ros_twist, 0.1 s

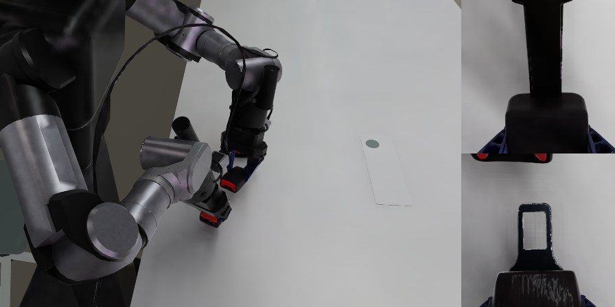R 275 -65 61, 20 40 -89, 89 -45 -1, 54. L 330 67 67, -9 -15 -99, 87 -49 -1, 48. Camera 355 -794 884, -4 76 -65, 100 5 0

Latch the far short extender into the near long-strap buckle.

right_twist: {linear: {x: 0.004, y: 0.002, z: 0.001}, angular: {x: 0.03, y: 0.01, z: -0.06}}
right_gripper: {position: 0.013}
left_twist: {linear: {x: 0.013, y: -0.029, z: 0.004}, angular: {x: 0.00, y: 0.00, z: 0.00}}
left_gripper: {position: 0.004}
